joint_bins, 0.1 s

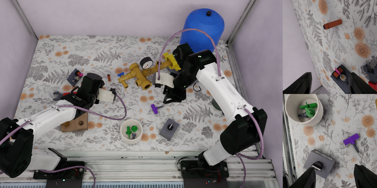R joints 24 89 88 -81 -23 -58, 245 -129 217, -5 41 -91, 99 -11 -10, 42. L joints -31 78 42 -7 -20 82, 346 163 137, 77 -6 -63, -61 22 -76, 43. Camera -161 4 956, 49 -4 -87, -1 -100 4

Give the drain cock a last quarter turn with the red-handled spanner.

128 128 128 128 128 128 120 136 135 139 112 133 127 120
